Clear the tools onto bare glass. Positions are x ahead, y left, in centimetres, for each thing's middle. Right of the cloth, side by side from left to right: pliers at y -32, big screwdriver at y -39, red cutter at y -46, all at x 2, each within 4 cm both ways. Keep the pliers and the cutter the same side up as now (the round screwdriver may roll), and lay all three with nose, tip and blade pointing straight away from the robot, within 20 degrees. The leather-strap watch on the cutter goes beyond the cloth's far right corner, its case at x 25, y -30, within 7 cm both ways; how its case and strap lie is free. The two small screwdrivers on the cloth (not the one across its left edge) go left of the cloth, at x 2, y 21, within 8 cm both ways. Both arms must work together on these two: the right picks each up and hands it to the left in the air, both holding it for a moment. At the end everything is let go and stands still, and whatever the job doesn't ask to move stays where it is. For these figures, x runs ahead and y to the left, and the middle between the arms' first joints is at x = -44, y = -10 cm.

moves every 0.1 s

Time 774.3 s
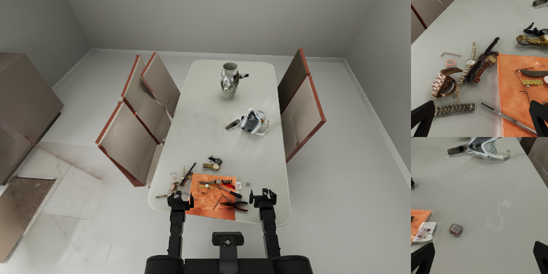C550 R571778381502534594600497500099e581776260 L457781378502538592600499498099e444777258

R497500500498497499492
R493501500496495498492
R488499500494490496487
R482496500492485495492
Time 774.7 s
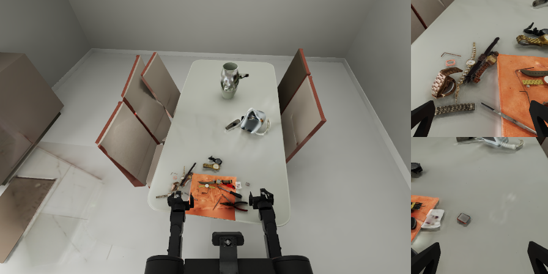C550 R567781379493543590599495510085e584776261 L457781378502538592600499498099e444777258

R479491502492484494487
R477490503493484494491
R474492502493483494486
R476494501492483493492
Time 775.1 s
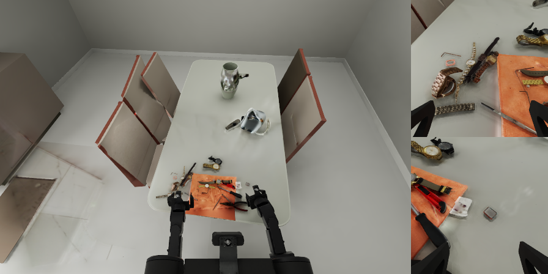C550 R557780379477556580594490534067e592773269 L457781378502538592600499498099e444777258

R477494502492483494487
R477495502491483494492
R478498502491484493495
R478501502490484493500
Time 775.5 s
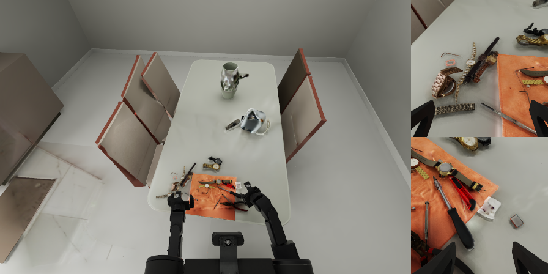C550 R548778378466566567584489554056e596771279 L457781378502538592600499498099e444777258

R478503501489484494500
R479502502490485493500
R480506503490485493500
R479509503490484493500
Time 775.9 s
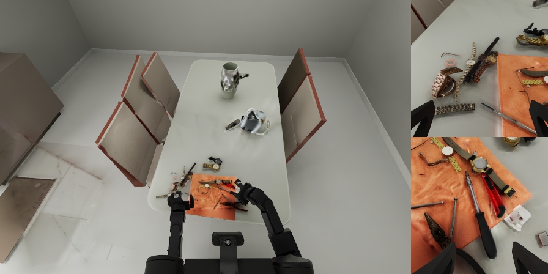C550 R537779378457578545566493575056e597767293 L457781378502538592600499498099e444777258

R484514505490486493500
R487514506492490495500e506484530
R490514505493492496500e507484525
R496513502494493495500
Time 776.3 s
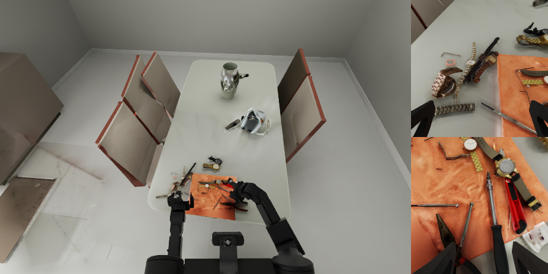C550 R530782379456584531553497585056e597762304 L457781378502538592600499498099e444777258

R501511504495496496500
R500510503496496497500
R498509503496496497500e508487515
R497508503496496497500e508485517
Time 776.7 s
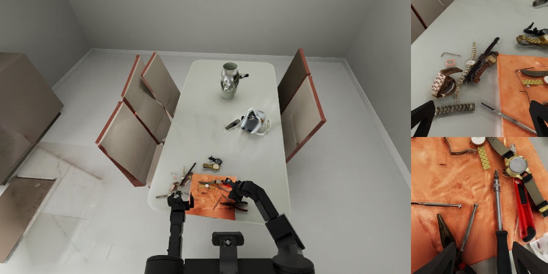C550 R528785379455586524548500588056e597759308 L457781378502538592600499498099e444777258

R503507503498497496500
R506507503
R505508501
R505506501e508493505
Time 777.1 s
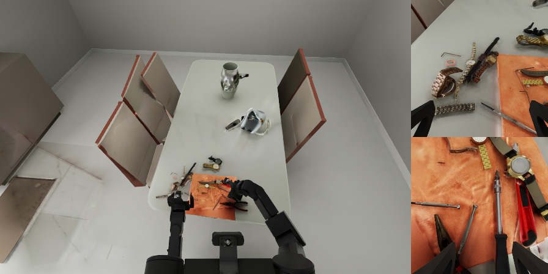C550 R527787380456587522546500589056e598757311 L457781378502538592600499498099e444777258

R504504501e508493505
R506502501
R505501502
R505502501
R505502501
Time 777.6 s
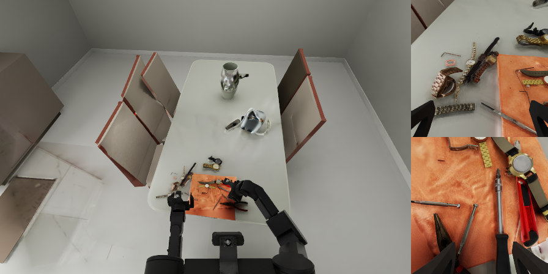C550 R528787380457588522545500589056e600756312 L457781378502538592600499498099e444777258

R504501501
R502500501
hold
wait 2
R506505502500500500491
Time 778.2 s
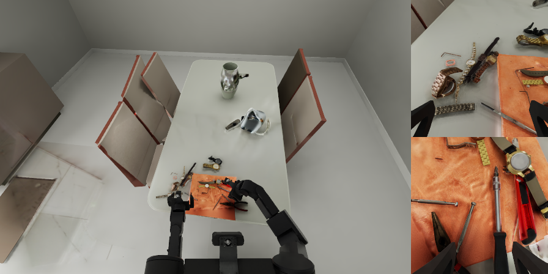C550 R528788380457588522545500589054e600755312 L457781378502538592600499498099e444777258

R510509505500499500491
R512514506499500499490
R509514507
R503511504
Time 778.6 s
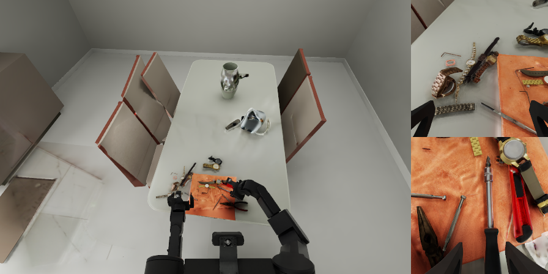C550 R531792383457588521545501589042e601754313 L457781378502538592600499498099e444777258

R501509503
R499507503e500497504
R498505502e500497504
R500505502
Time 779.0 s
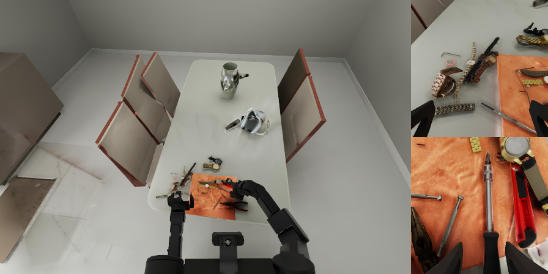C550 R531794383457588521545501589042e601754314 L457781378502538592600499498099e444777258

R503505503
R502506503
R501506502
R500505502
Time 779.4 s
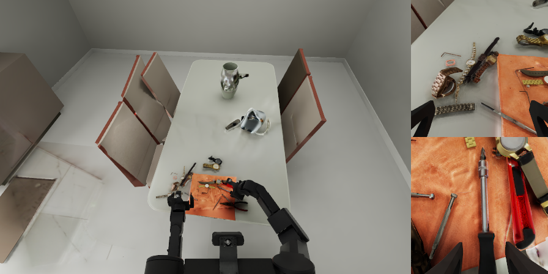C550 R532796384457588521546501589042e601753314 L457781378502538592600499498099e444777258

R499504502
R499502501500499500460
R498501500500499500460
R497500500501499500473
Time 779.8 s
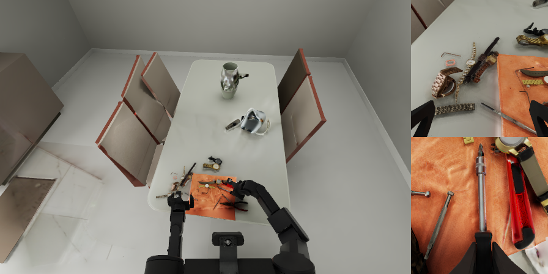C550 R532797385457588521545501589016e601753314 L457781378502538592600499498099e444777258

R497500500501499500485
R498500500500499500485
R498500500500499500485
R497500500
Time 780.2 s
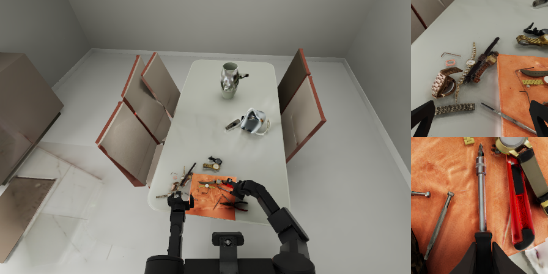C550 R532797385457588521545501589016e601753315 L457781378502538592600499498099e444777258

R498500500
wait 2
R499495500
R499491500
R499479500501501500490
R499468500501502501490
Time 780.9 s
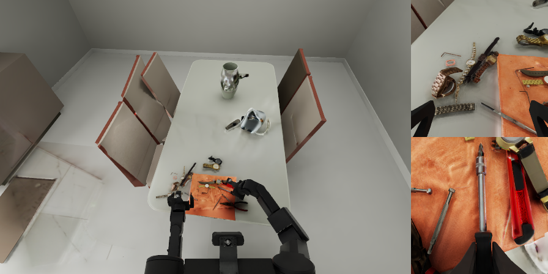C550 R533796384460590519546502589016e601753315 L457781378502538592600499498099e444777258

R505467499503507503490
R516474500504513502490
R530486492502517501490
R535497485501518500490
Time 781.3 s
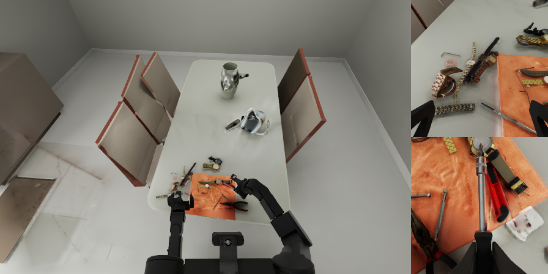C550 R539788383463589528562501578016e605755309 L457781378502538592600499498099e444777258

R537497485501519500490e524503467
R537493487502519501490e524500470
R537493487502518500490
R535493486502519501490
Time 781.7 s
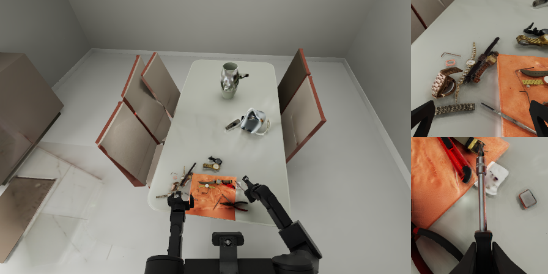C550 R552788380472589537580500560016e612756299 L457781378502538592600499498099e444777258

R535495485501519501490
R537494487502519500490
R538494489502519500490e515497476
R537495488502519500490e515495477
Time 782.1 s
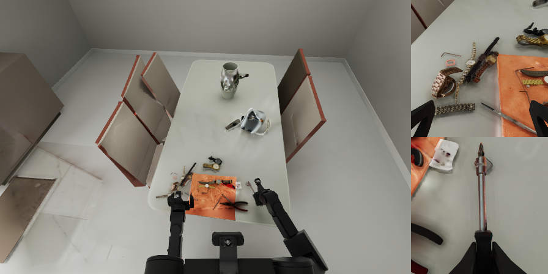C550 R568788375485589544595501531016e615758287 L457781378502538592600499498099e444777258

R536500489501518499490
R529504492501516500490
R520504495501511501490
R514506499501509501490
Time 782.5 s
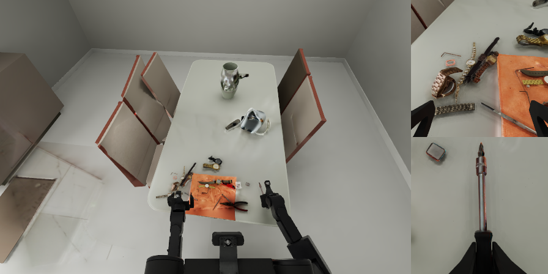C550 R579790373495589546599500512016e617758282 L457781378502538592600499498099e444777258

R511510501501508500490
R508512501500507501490e499501498
R505512498499506502490e500500498
R503510499
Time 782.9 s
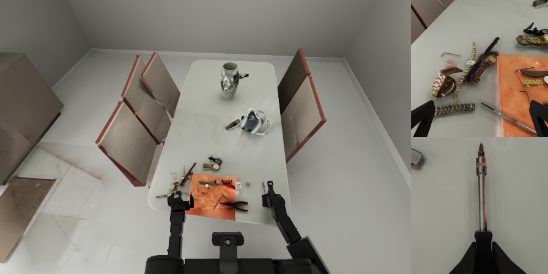C550 R582793374498588548600500503016e617758281 L457781378502538592600499498099e444777258

R502509500
R501509500
R500508500
R499507500
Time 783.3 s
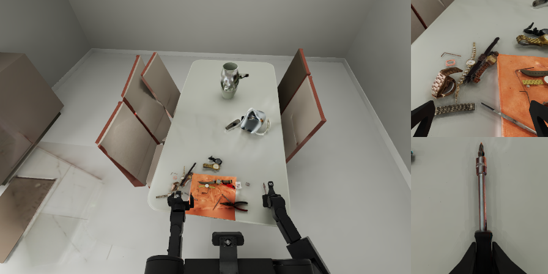C550 R584796374500588548600499502016e616758281 L457781378502538592600499498099e444777258

R498507500
R497505499500500501523
R496502499500500501523
R495501499500500501520
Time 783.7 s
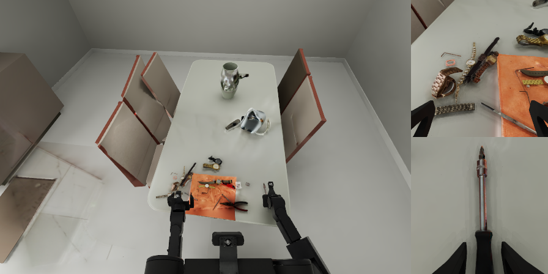C550 R584797375500588548600499502036e616759281 L457781378502538592600499498099e444777258

R495501499
R495501498
R497501499
R498499500
R498500499
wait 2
R499495499 L500500500501503501486
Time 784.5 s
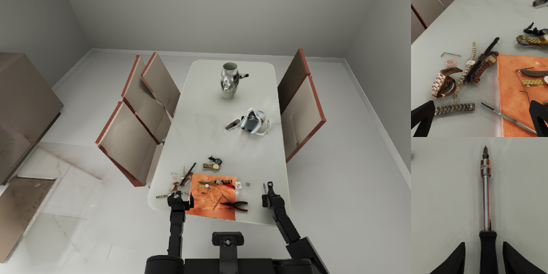C550 R583797375499588547600500502037e616759282 L457781378503538593600499498096e443776258

R499491499 L500499500502506503486
R495478501500498500500 L498498501503511506479
R493469502500497500500 L498499501504515509488
R481468506502492499500 L497502501504515510480
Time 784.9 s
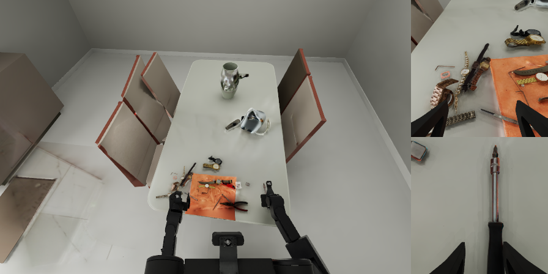C550 R579792373497590544600501505037e616758283 L457778378515533593598509482068e435774258

R472474506503487499500 L498504501503514508487
R477485502501489499500e507490515 L499503501502510506493
R476492501500491499500e504492516 L499501502502509505487
R473494502500489497500 L501499503503511505487
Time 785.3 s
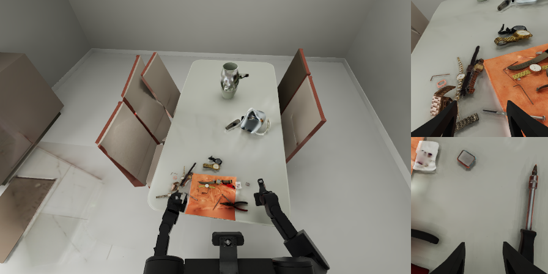C550 R568788373490590543598501520037e616757289 L457778378527530592593518467047e425770259

R467494502500488498500 L499500503503511506493
R476495502501492499500 L497501503501506505500
R472495502501492500500 L499501502501507504487
R470496501500491500500e496494520 L502500502503510505486
